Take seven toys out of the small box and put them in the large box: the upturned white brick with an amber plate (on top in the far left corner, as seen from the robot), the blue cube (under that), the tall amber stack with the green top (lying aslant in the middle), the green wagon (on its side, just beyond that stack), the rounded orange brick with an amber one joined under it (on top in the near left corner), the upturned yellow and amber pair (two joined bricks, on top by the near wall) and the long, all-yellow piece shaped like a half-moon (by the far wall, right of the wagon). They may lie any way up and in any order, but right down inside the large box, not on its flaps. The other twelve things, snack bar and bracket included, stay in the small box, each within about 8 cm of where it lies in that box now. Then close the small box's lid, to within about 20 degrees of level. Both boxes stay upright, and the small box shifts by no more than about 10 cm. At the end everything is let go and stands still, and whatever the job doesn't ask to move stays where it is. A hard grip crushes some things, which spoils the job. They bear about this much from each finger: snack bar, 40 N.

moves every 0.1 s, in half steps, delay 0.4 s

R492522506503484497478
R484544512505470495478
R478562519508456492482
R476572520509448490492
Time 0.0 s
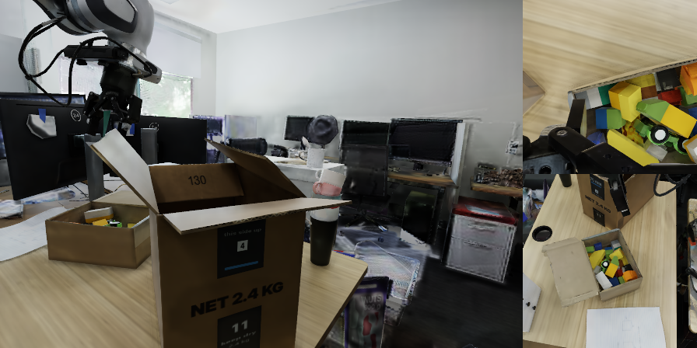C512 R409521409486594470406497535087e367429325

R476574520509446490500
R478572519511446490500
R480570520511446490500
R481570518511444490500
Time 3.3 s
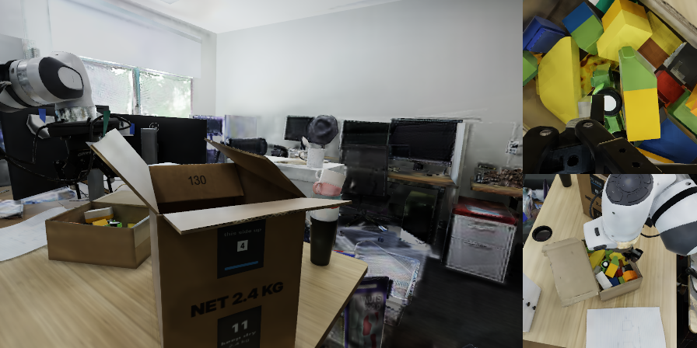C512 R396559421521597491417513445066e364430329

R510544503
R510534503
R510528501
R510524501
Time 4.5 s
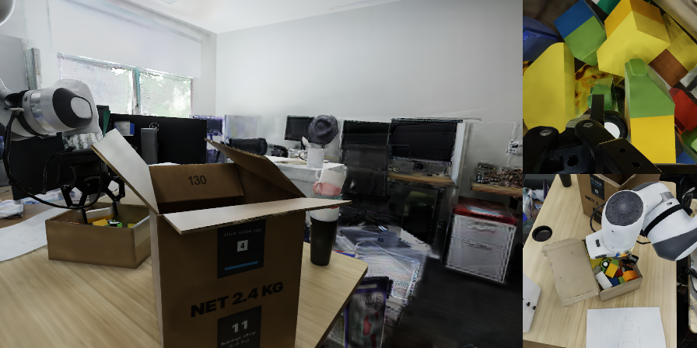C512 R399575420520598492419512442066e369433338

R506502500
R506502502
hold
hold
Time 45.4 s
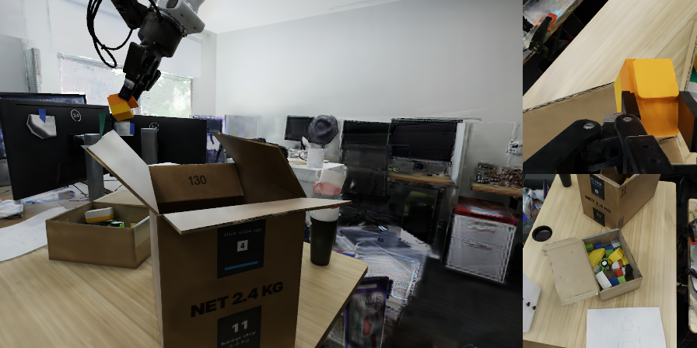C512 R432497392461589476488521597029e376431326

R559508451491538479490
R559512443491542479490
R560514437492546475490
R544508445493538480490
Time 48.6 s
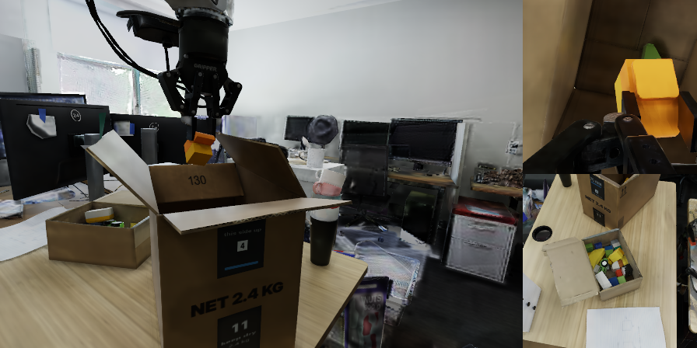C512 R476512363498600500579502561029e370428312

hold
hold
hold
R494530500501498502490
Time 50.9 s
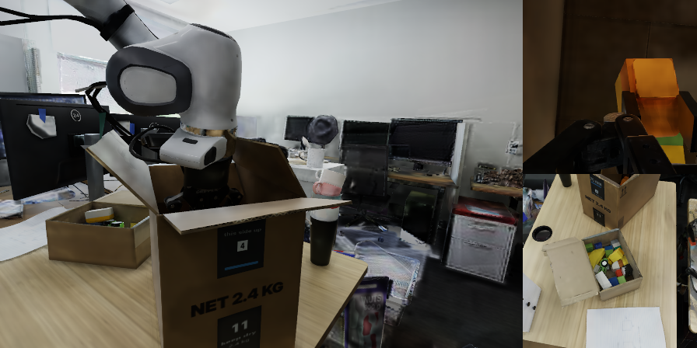C512 R476562370492597522588497548029e387433325

R546536521510516492490
R544536514508514494490
R542532513508512494490
R541532511507512496490
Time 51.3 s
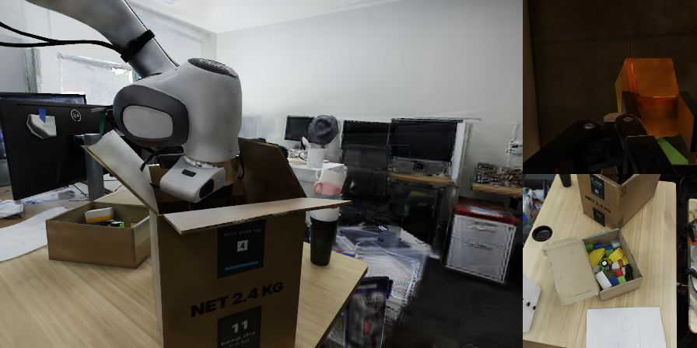C512 R479571375495596529593494535029e392437329

R539530510507510496490
R537528508505510495490
R535526507505508495490
R533526507503508495490
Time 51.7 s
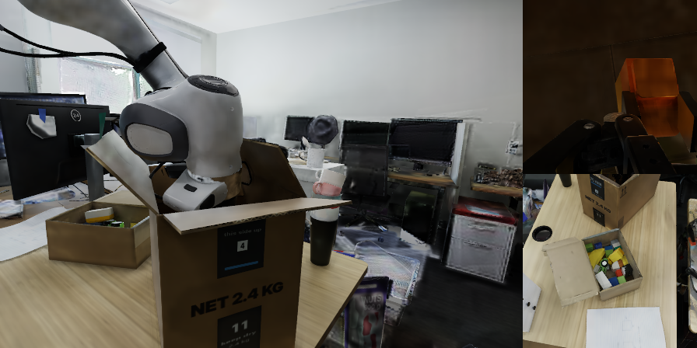C512 R482575377497594533596493528029e396439332

R533526507505508495490
R532522504503506495490
R529516501503504495490
R527512499502504494490
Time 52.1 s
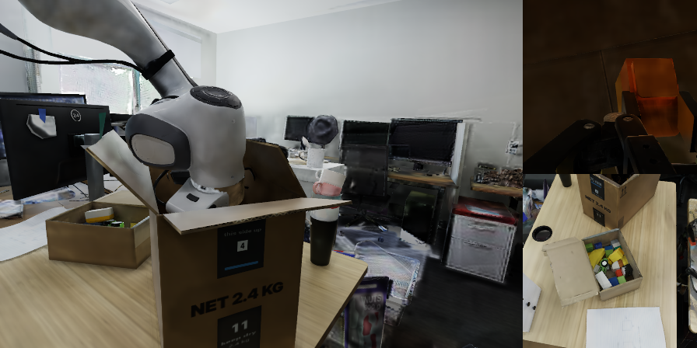C512 R483578378498594535597493523029e398441334

R527508501502502492490
R525506500502502492490
R525506500502502492490
R519508499
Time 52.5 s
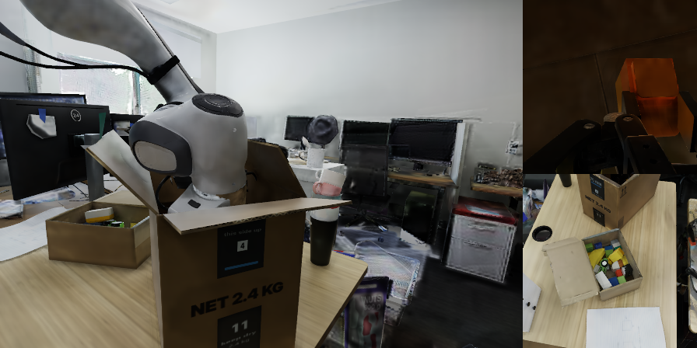C512 R484580379498593536598494521029e400442335

R513506499
R506504500
hold
hold
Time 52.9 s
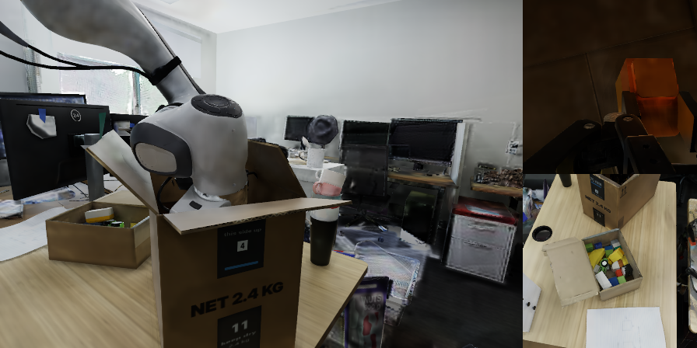C512 R486580379501593537598491520029e401442335

hold
hold
hold
R498498499499500502514
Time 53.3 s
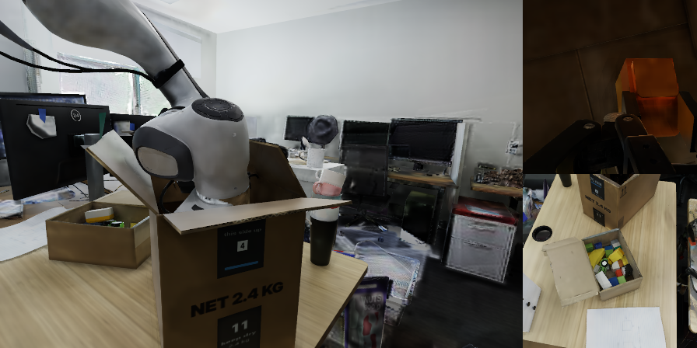C512 R487581379502593537598490520029e402443335

R498498499499500502511
R498498499499500502511
hold
hold
hold
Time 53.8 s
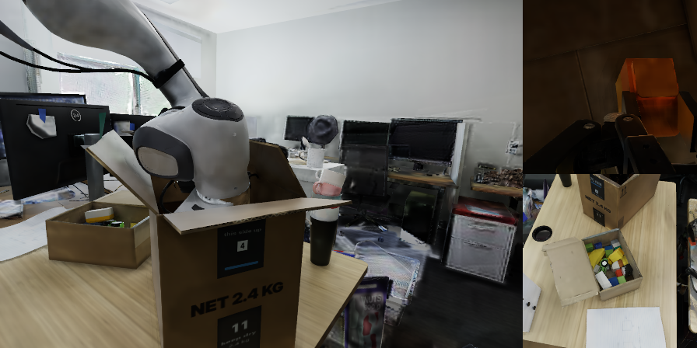C512 R487581379502593537598490520032e402443335

hold
hold
hold
hold
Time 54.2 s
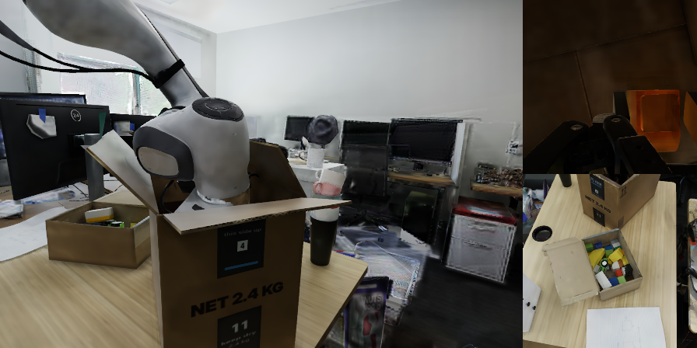C512 R488581379502593537598490520040e402443335

hold
R481468487494486500500
R465436474488472499500
R452410462482462499500
R439394457480458499500
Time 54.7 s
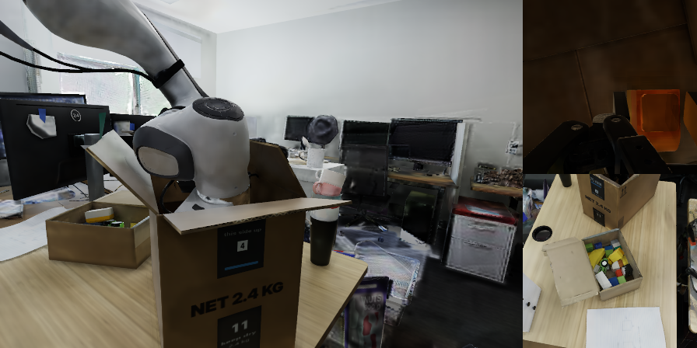C512 R487581379502593537598490520040e401443335

R436386454480456497500
R440384455481454495500
R445372456481458495500
R449362459480464497500
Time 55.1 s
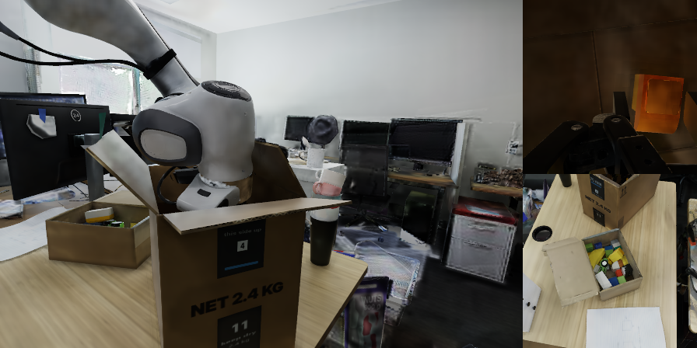C512 R486575375497596529594493534040e398440332

R450352464482474499500
R451346468482482499500
R448348486485488500500
R444354502489490503500
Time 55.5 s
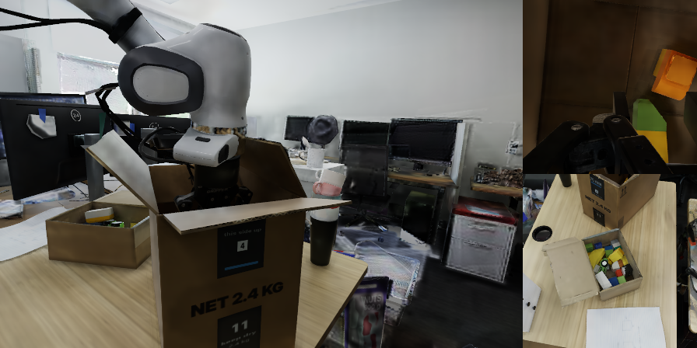C512 R480558368493599516583497555040e387433324

R429372525492490506500
R421388541495488509500
R410408557497486512500
R404420565497484512500
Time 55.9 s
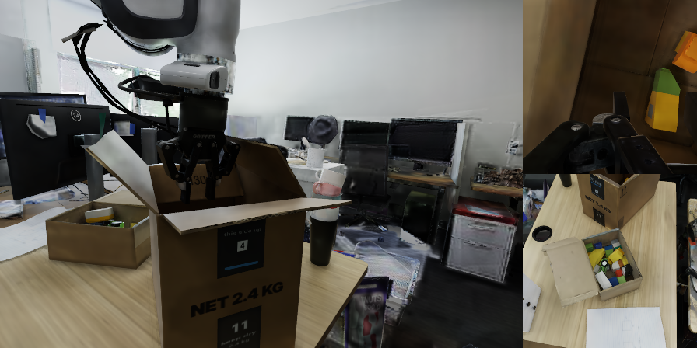C512 R474535362492600505578503562040e375429315

R408438566497482512500
R412448567499482510500
R424460560499484510500
R424466560501486511500
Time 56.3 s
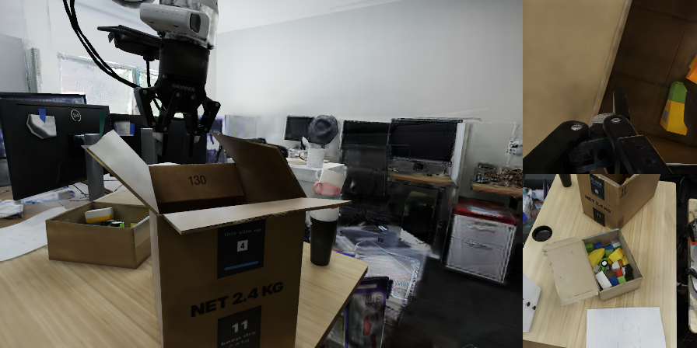C512 R463518366487599501575509566040e368428310

R421470564503486511500
R423472564505486512500
R419476570506484510500
R416480573506484510500
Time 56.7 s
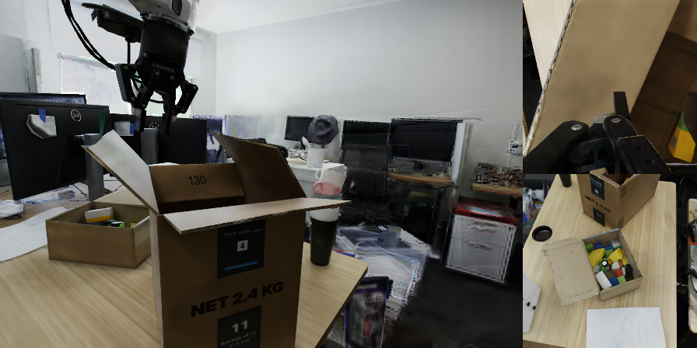C512 R451511373483598497569515570040e364427308

R419484570506484510500
R416492573506484510500
R416498575506484508500
R421502570508484508500
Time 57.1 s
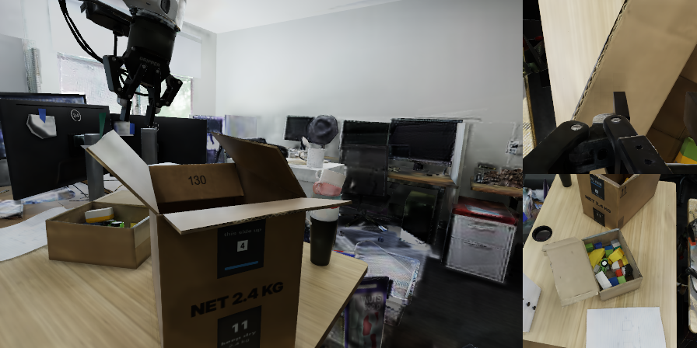C512 R441507380479598495564518575040e363427308

R419512571509484506500
R416520573509482506500
R422526568509484506500
R425536573509484505500
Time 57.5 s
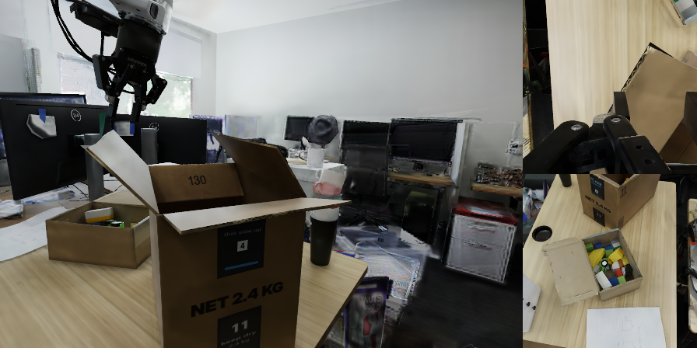C512 R431506388477597493558519579040e362427309

R428544576510484501500
R436548576511484499500
R436554578511484499500
R435558580513482497500
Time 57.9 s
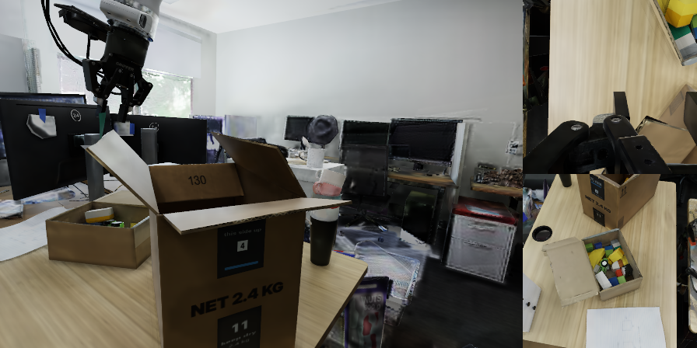C512 R420508396475597492551520583040e361427310

R438556577513484497500
R438560577511484497500
R436562576512482495500
R441560573512484495500
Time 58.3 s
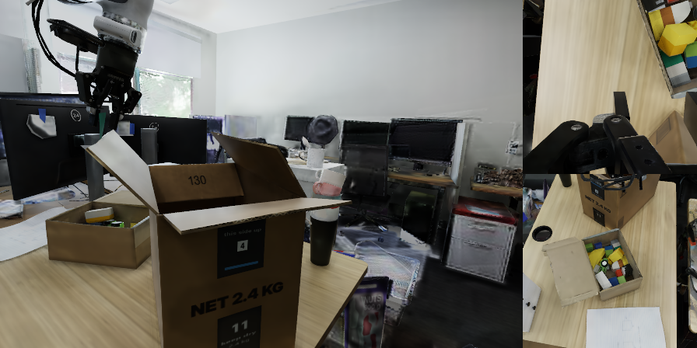C512 R412513404477597491544519588040e361427312

R441564573512482493500
R441568573511482490500
R447564567509484490500
R447568567509482488500
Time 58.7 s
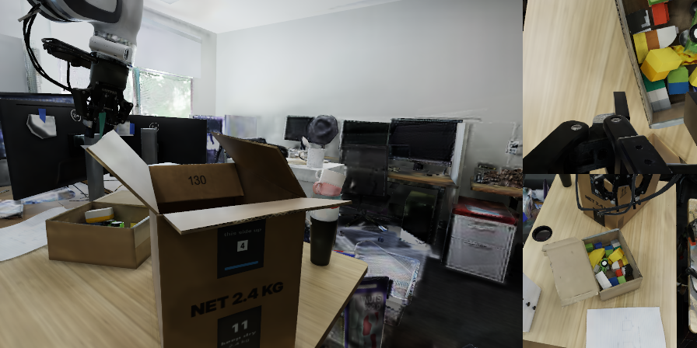C512 R404520412481598492537515591040e361428314

R446570569508480486500
R451566566508482486500
R449568567509480484500
R449568565509480484500
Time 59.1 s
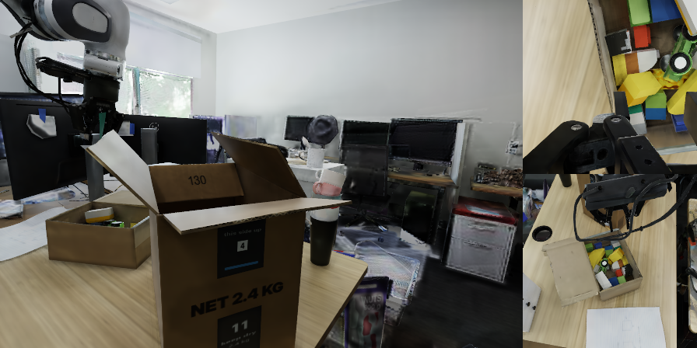C512 R397528421486599493531511595040e362428319

R450566561509482484500
R460550549507486489500
R463544544506488491500
R471538540508488492500
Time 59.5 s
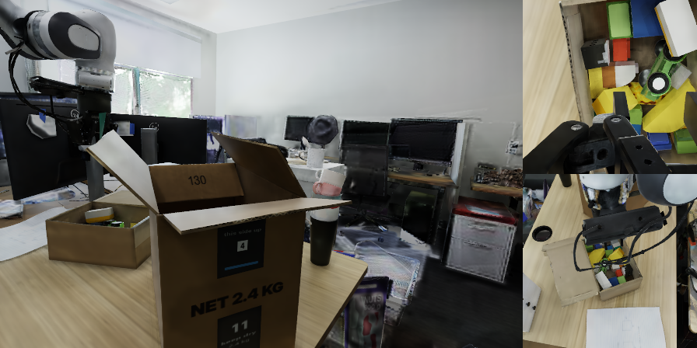C512 R390536428495600494523508597040e363429324

R471534540508490492500
R469532537508490494500
R470530533507490496500
R473526532507492498500
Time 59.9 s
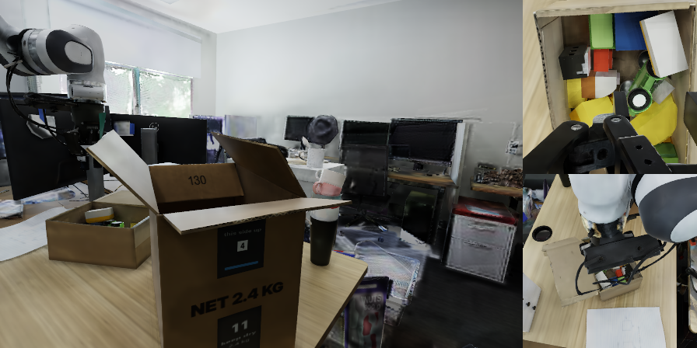C512 R386543433502600494517505598040e364430329

R473524530505492497500
R473522530505492497500
R473522532505492497500
R473520532506492500500
